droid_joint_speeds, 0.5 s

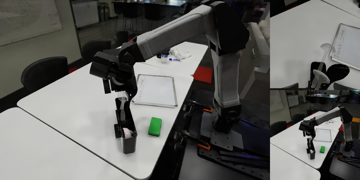R joints 23 111 85 -44 51 63, 422 66 231, 51 -63 -59, -77 -64 3, 73. Camera 152 490 591, 34 -74 -58, -90 -43 1

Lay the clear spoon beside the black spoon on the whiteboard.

[-0.02, 0.44, 0.49, -0.57, 0.07, 0.65, 0.01]
